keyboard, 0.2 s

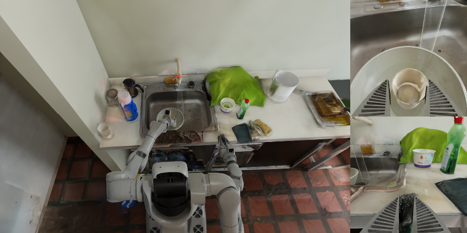R 335 1321 669, -4 37 93, 100 -1 5, 28. L -68 1377 899, 13 75 65, 98 0 -20, 80. Camera 1342, -2 83 56, 100 2 0

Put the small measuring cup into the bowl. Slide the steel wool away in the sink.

R> r1 x1 L> d1 f18 w2 e1 x3
